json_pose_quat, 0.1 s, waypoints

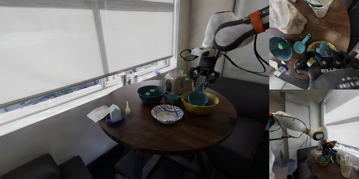R 560 -89 109, 16 1 -99, -92 -36 -15, 50. Camera 296 627 406, 68 -62 -39, -70 -71 -7
{"arm": {"position": [0.560, -0.089, 0.109], "rotation": [0.049, -0.821, 0.565, -0.065], "gripper": 0.050}}

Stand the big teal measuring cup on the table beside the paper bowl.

{"arm": {"position": [0.555, -0.089, 0.102], "rotation": [0.050, -0.817, 0.570, -0.065], "gripper": 0.049}}
